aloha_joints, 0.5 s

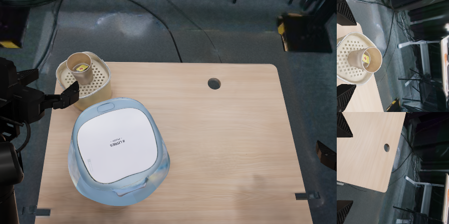R joints 27 -22 -50 -133 -9 53 61, 375 -461 212, 76 28 -59, 35 -94 1, 108. L joints -7 10 5 -133 -19 75 -44, 532 229 215, 78 -27 -56, -33 -95 0, 102. Camera 145 1 855, 41 -7 -91, -3 -100 7
[-0.125, 0.179, 0.085, -2.319, -0.329, 1.317, -0.763, 0.95, 0.466, -0.377, -0.872, -2.327, -0.157, 0.921, 1.061, 1.00]

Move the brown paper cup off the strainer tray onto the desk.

[-0.142, 0.197, 0.061, -2.315, -0.236, 1.337, -0.670, 0.94, 0.466, -0.377, -0.872, -2.327, -0.157, 0.921, 1.061, 1.00]
